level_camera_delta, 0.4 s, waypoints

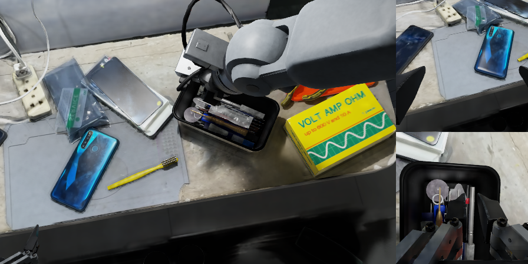R 9 876 408, -25 93 28, 36 -18 91, 15. L -311 808 132, 6 58 81, 100 1 -9, 98. Camera 956, 0 94 34, 100 0 0

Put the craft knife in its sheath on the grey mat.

R508552511500505500499
